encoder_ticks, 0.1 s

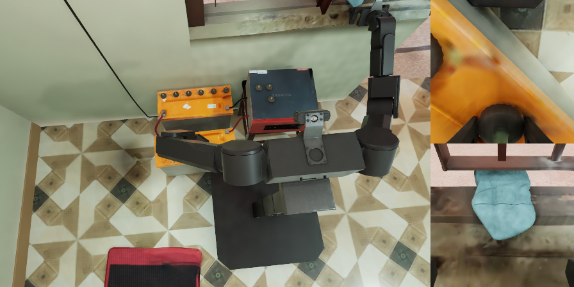R joints -47 35 11 -76 -37 -1 57, 647 -401 938, 89 0 -47, 0 -100 1, 99. L joints 32 -43 -101 70 -27 -32 -8, 214 327 394, 0 1 -100, -73 68 1, 35. Camera -165 293 1837, 29 -2 -96, -8 -100 0
1513,2451,2175,1185,1631,2040,2696,99,2412,1559,898,2847,1737,1679,1962,35

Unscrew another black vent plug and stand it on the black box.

1513,2451,2175,1185,1631,2040,2696,100,2358,1547,1006,2834,1907,1684,1866,32
